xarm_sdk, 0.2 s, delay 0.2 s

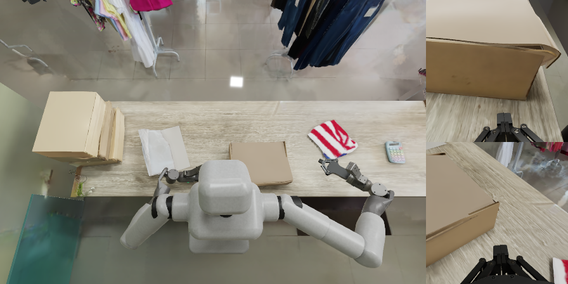R 234 -492 194, 62 72 -32, 78 -58 22, 0. L 177 14 54, 6 -95 -32, -98 -11 16, 0. Camera -38 41 1222, 34 0 -94, 0 -100 0
right.set_servo_cartesian([234.0, -492.1, 193.5, 146.1, -67.3, 85.2])
right.set_gripper_position(0)
left.set_servo_cartesian([177.5, 14.3, 54.3, 152.8, -69.0, -57.7])
left.set_gripper_position(0)

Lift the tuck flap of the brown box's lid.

right.set_servo_cartesian([234.0, -491.9, 193.7, 146.0, -67.3, 85.3])
right.set_gripper_position(3)
left.set_servo_cartesian([169.2, 7.9, 51.7, 151.3, -69.9, -57.2])
